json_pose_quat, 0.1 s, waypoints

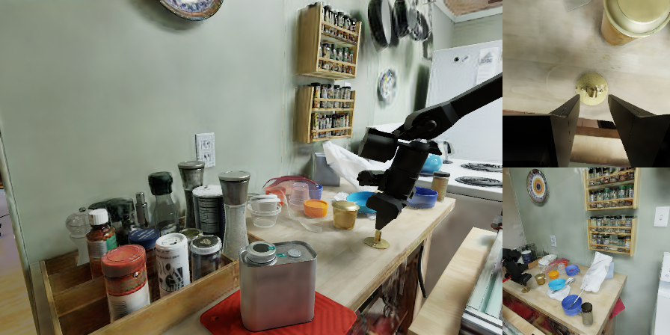R 266 150 58, 25 2 -97, 13 -99 2, 35. Camera 41 759 316, 74 -64 -21, -65 -76 -1
{"arm": {"position": [0.266, 0.150, 0.058], "rotation": [0.000, 0.990, 0.064, 0.128], "gripper": 0.035}}

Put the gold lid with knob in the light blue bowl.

{"arm": {"position": [0.272, 0.151, 0.029], "rotation": [0.001, 0.990, 0.059, 0.127], "gripper": 0.032}}
